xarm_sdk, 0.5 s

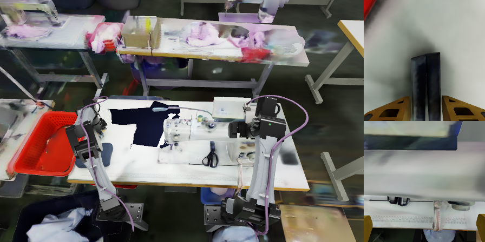R 278 -291 634, 47 2 -88, 3 -100 -1, 93. L 422 464 343, 8 16 -98, 67 -74 -7, 25. Camera -135 -45 1306, 56 2 -83, 4 -100 0
right.set_servo_cartesian([277.7, -290.6, 634.0, -179.5, -28.3, 1.5])
right.set_gripper_position(850)
left.set_servo_cartesian([422.0, 463.5, 342.5, -175.8, -9.6, 41.3])
left.set_gripper_position(225)

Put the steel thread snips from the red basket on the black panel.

left.set_servo_cartesian([429.9, 442.5, 356.2, -179.5, -14.0, 44.6])
left.set_gripper_position(0)
